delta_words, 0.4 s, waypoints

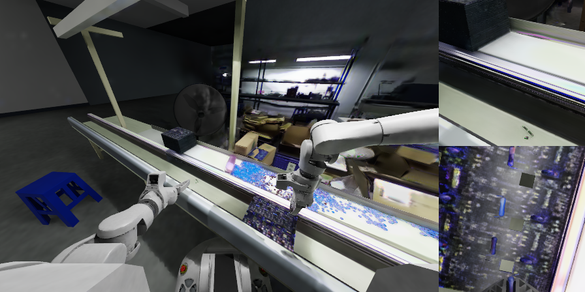R 335 544 332, 8 100 1, 35 -4 94, 3. L -212 453 428, 0 46 89, 100 0 0, 118. Base. Camera 709, 0 51 86, 100 0 0

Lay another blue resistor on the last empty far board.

R right 3 down 17 near 30 tipnear 1 cw 7 close 3 L right 0 tipaway 0 open 1 B500500500
